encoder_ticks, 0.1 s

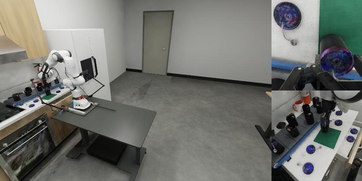R joints 120 1 -116 -142 2 150 -8, 506 33 272, 15 1 -99, -18 98 -2, 60. Camera -1264 1089 1081, 33 -83 -45, -93 -37 0
3417,2063,723,430,2069,3757,1955,60

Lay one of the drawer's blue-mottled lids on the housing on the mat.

3415,2050,721,427,2075,3777,1947,21
